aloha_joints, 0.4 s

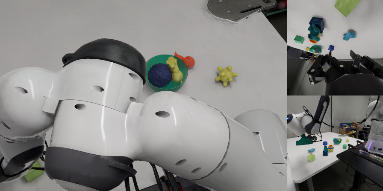R joints 71 44 -23 -104 -39 129 122, 497 367 173, 49 -53 -70, 66 74 -10, 77. Camera -180 300 1135, 53 -21 -82, -37 -93 0
[1.237, 0.776, -0.396, -1.818, -0.684, 2.254, 2.137, 0.88]

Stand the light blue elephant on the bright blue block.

[1.076, 1.075, -0.326, -1.560, -0.683, 2.468, 2.018, 0.88]
